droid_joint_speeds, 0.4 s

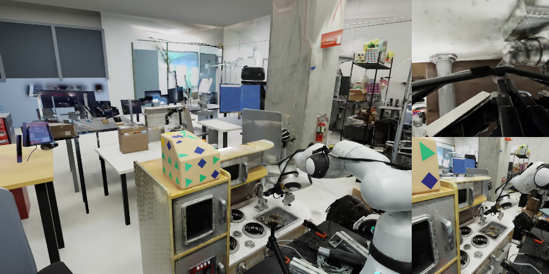R joints -26 84 1 -51 91 145 -115, 796 -278 75, 77 28 -57, -27 96 11, 6. Camera -202 808 853, 81 -52 -26, -54 -84 0

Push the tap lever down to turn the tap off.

[0.00, 0.00, 0.01, 0.01, -0.01, 0.00, 0.01, 0.93]
